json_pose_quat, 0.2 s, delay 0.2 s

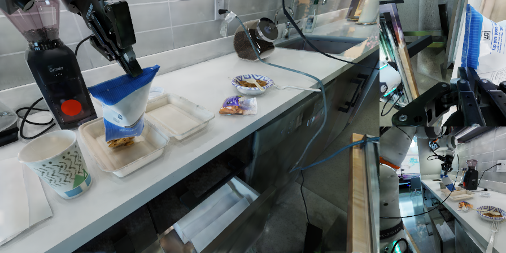R 518 251 212, -44 -9 -90, 90 -11 -43, 4. Camera 242 450 303, 52 -65 -56, -81 -58 -8
{"arm": {"position": [0.518, 0.251, 0.212], "rotation": [0.118, -0.721, -0.655, 0.195], "gripper": 0.004}}

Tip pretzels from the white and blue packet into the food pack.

{"arm": {"position": [0.503, 0.268, 0.237], "rotation": [0.150, -0.712, -0.655, 0.204], "gripper": 0.000}}
